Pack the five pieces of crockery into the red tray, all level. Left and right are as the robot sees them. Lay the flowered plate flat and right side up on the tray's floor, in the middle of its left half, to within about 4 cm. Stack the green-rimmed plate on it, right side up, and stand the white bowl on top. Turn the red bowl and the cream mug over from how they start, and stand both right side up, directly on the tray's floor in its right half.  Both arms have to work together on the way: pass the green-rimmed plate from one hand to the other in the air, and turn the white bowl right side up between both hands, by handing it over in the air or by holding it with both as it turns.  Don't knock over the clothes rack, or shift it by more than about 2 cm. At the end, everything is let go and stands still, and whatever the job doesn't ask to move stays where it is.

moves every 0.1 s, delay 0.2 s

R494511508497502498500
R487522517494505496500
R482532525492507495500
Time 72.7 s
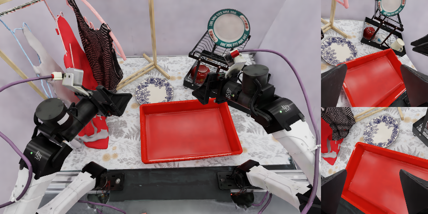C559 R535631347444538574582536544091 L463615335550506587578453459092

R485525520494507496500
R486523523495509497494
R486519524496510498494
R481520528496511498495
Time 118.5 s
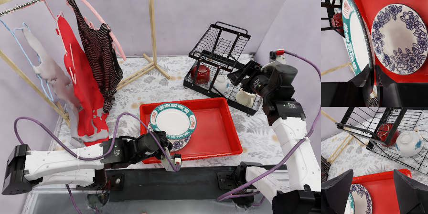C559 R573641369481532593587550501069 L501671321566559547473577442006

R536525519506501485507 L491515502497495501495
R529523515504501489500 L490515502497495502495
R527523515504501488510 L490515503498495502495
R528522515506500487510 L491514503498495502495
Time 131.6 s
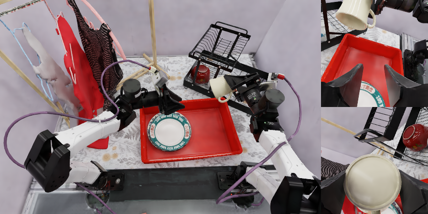C559 R566647371474502597547587511079 L517645347597502522522468408037

R474468512508502534490 L507482526482490474500
R485471509509503526490 L507483525481490474500
R497474505509504519490 L507482525482490474500
R507475502509505512490 L504486518486492480500
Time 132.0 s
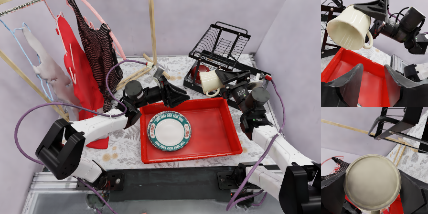C559 R555644374472497596523597510079 L521641353594486531520449417037

R508478501509505508490 L504484516488492481500
R506482500508503506490 L503482515490493482500
R505483500508502505490 L504482516490493483500
R503484499508501504490 L503487515492494487500
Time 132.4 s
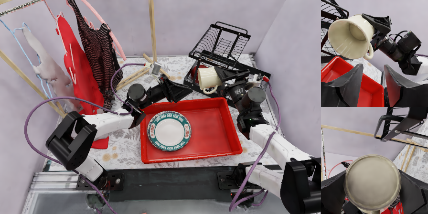C559 R554642375475493597514598511079 L523639358588476541516434427037

R502488499506501503490 L502487514493494488500
R502492499505501501490 L501487512495495488500
R501496499503501500490 L502489513494495488500
R500498500 L503491513494495489500
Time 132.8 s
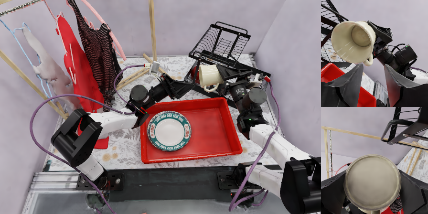C559 R555638375477487597511598515079 L525637361583470547511427433037

L502491513494495489500
L501490511495496490500
L500492508497497492500
L499494506498497495500
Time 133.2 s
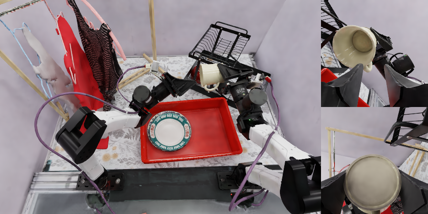C559 R555637375478485596510598518079 L526636363579467551508422438037

L499496505499498496500
L500497504500498497500
L500497504500499497500
L500498503
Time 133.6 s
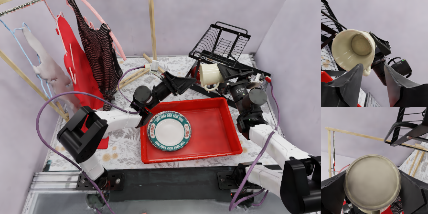C559 R555637375478485596510598518079 L526634364577465553506421440037

L500499502
hold
hold
hold
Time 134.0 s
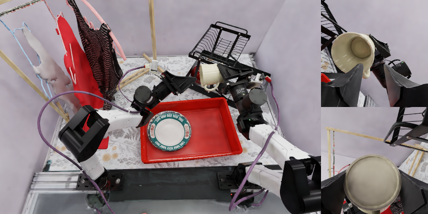C559 R555637375478485596511598518079 L526634365576463554504420440037

hold
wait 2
L509501504
L517501507
L520502509500500499500
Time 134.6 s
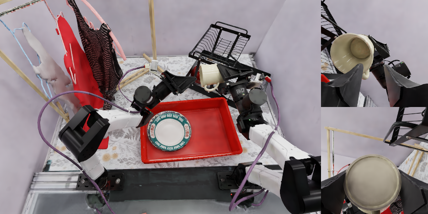C559 R555638375478485596511598517079 L526634365576463554504421439037

L520504506
L516504504
L513500502
L511498501
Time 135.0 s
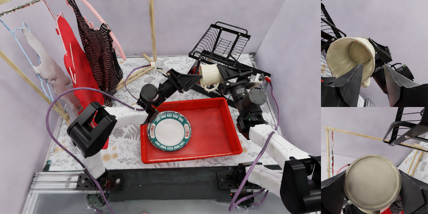C559 R555638376478486596511598517079 L532634367576462553503421439037

L510501502
L508504503
L508506503499499503500
L509506503499499503500
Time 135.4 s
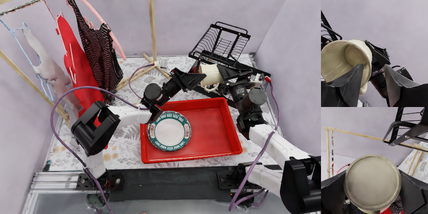C559 R555638376478486596511598517079 L536632367575460553501421439037

L509506502499499503500
L507507502499499504500
L505509502499499504500
L503509502499499504462
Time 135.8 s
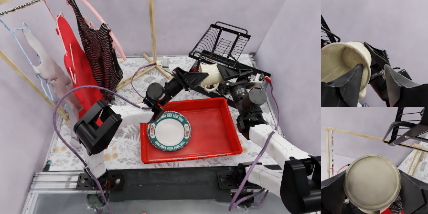C559 R555638376478486596511598517079 L538631368575459553500421439037

L502507502500499504462
L502507502500499504474
L502504499501500503494
L502504499501500503494
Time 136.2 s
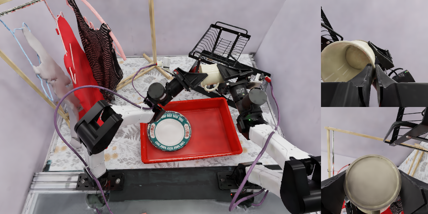C559 R555638375478485596511598517079 L538633368574461554502420440006

L502503499501500503494
L502503499
L501503499
L501503499
L501503499
L501503499
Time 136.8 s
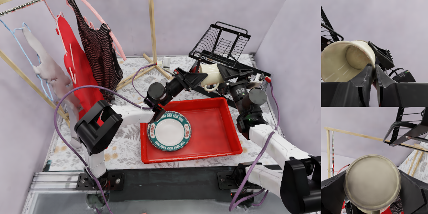C559 R555638376478485596511598517079 L538633368574461554503420440006

L501502499
L501502498
L501502498
R500498499 L501501498
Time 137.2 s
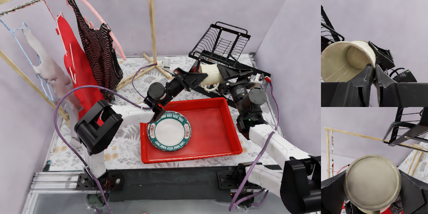C559 R555638376478486597511598517079 L538633369575462554504421439006

R500498499 L501501498
R500498499 L501501498
R500498499 L501501498
R500498499
R500498499
R500498499
R501498499
R500498499
R500498499
R500498499
R500498499
R500498500
R500498500501500500514
R500498500501500500514
